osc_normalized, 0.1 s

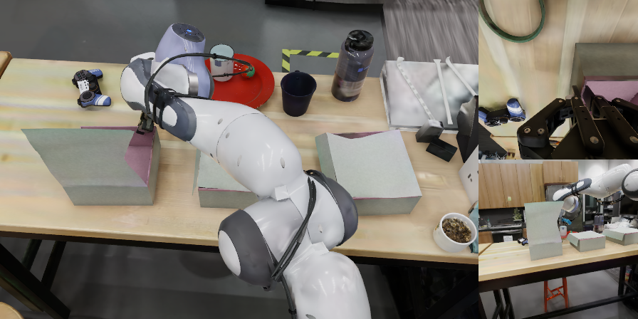R 762 188 82, 14 42 -90, -95 31 0, 14. Camera 5 175 941, 55 -19 -81, -32 -95 0

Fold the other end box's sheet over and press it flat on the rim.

[0.002, -0.001, 0.000, 0.000, 0.000, 0.000, 0.45]
